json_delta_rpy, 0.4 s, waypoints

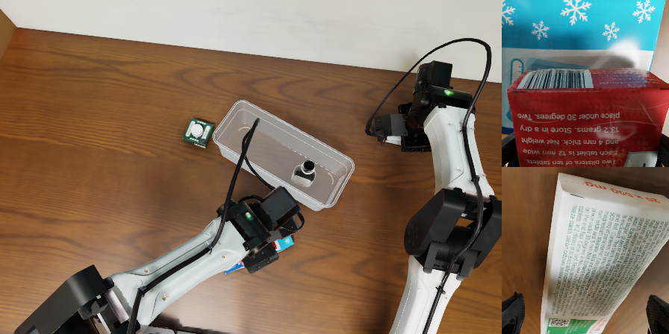R 559 -350 35, 22 -30 -93, 97 13 19, 74. L 236 16 48, 4 -7 -100, -85 -53 1, 65. Camera 156 13 777, 33 4 -94, 13 -99 1

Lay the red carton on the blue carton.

{"right": {"position": {"x": -1.2, "y": 0.8, "z": -6.1}, "rotation": {"roll": -0.5, "pitch": 0.6, "yaw": 0.3}}, "left": {"grip": 0.68}}
